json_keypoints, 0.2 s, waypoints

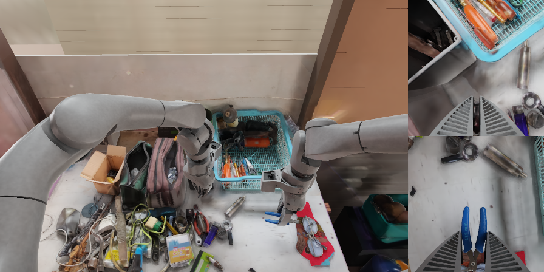R 434 -266 93, 0 2 -100, 99 -17 0, 39. L 540 -5 90, 16 -3 -99, -61 -79 -7, 8. Camera -16 -8 883, 73 -1 -68, -1 -100 0
{"right": {"points": [434.3, -268.9, 213.2, 405.3, -261.4, 93.2, 463.6, -271.6, 93.1]}, "left": {"points": [521.3, -1.1, 208.9, 531.4, -16.0, 89.4, 548.8, 6.4, 91.5]}}

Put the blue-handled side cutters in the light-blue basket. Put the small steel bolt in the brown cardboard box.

{"right": {"points": [438.3, -269.5, 223.1, 418.8, -261.9, 103.1, 460.1, -271.2, 103.3]}, "left": {"points": [521.7, -0.7, 209.0, 532.4, -14.6, 89.6, 547.8, 4.9, 91.3]}}
